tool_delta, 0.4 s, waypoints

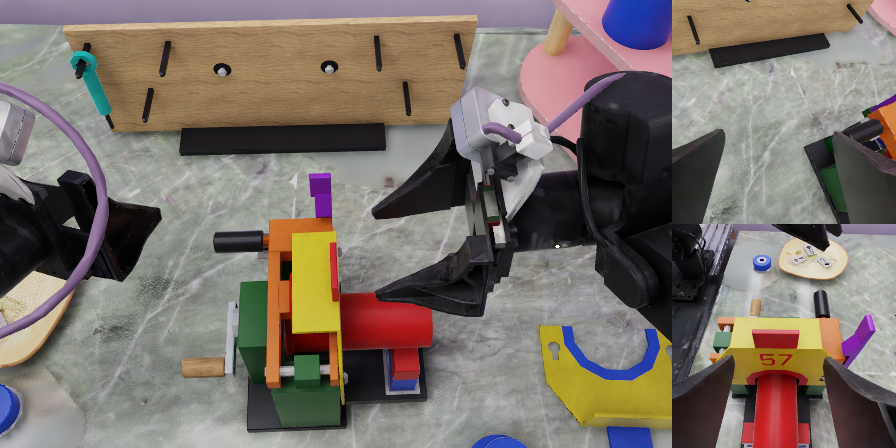R 39 462 251, -99 13 -3, -4 -3 100, 71. L -214 501 319, 44 27 86, 89 -26 -37, 87. Camera 706, -1 86 51, 100 1 0

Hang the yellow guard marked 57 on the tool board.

R484498515500499504499 L500500500
